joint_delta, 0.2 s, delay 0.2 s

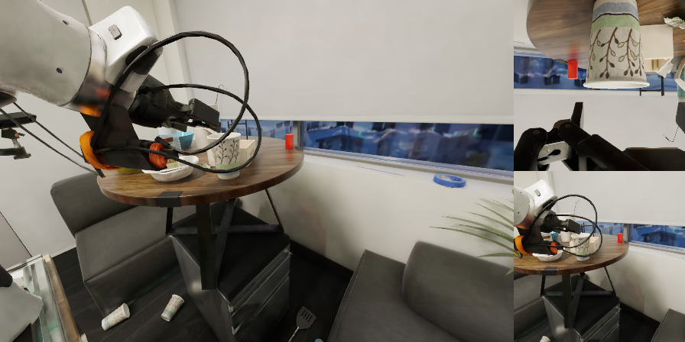R joints 6 -57 -51 -164 33 161 -86, 398 -221 144, 88 21 -43, -24 97 -1, 87. Camera 152 -548 190, 75 56 -36, 58 -81 -5

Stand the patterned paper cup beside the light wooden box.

R498512500503500500504501
